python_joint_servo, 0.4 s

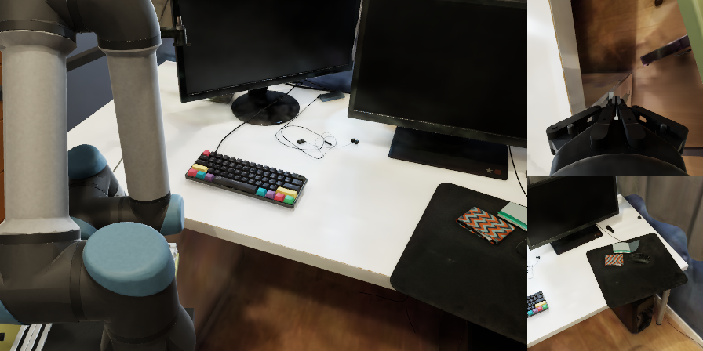R joints -89 -51 151 -207 -97 116, 367 114 -35, 30 -11 -95, -86 41 -32, 1. Camera -502 -176 785, 80 -2 -60, -2 -100 0
arm.servo_j([-1.545, -0.896, 2.632, -3.616, -1.688, 2.017])
arm.gripper.move(0.001)

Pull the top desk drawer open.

arm.servo_j([-1.626, -0.953, 2.571, -3.452, -1.608, 1.945])
arm.gripper.move(0.000)
